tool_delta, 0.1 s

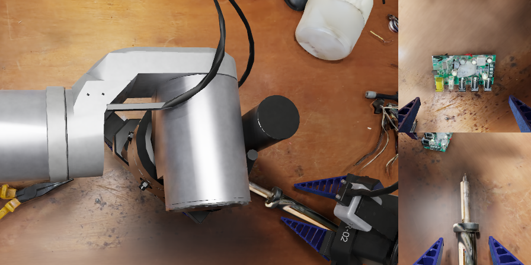R 280 647 39, -65 70 30, 42 0 91, 49. L 75 648 72, 0 100 1, 76 0 -65, 96. Camera 689, 21 96 20, 98 -22 0

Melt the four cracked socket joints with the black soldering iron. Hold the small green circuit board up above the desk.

R500500500500500500498 L501499500500500500499
